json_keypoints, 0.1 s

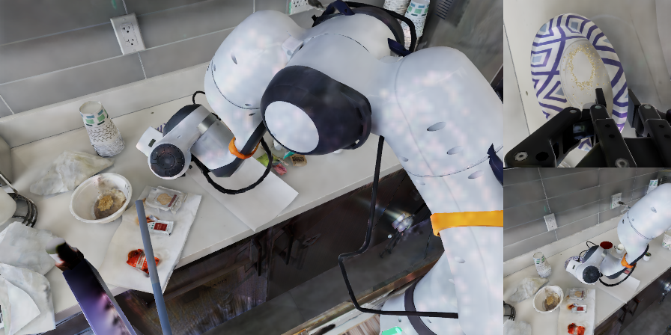R 665 326 22, 71 -12 -70, -69 12 -72, 24. Camera -22 374 747, 58 -25 -78, -39 -92 0
{"arm": {"points": [580.2, 340.5, 105.5, 680.4, 323.7, 37.8, 649.8, 329.0, 5.9]}}

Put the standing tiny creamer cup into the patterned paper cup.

{"arm": {"points": [578.1, 341.5, 108.8, 678.4, 325.2, 41.1, 647.5, 330.3, 9.0]}}
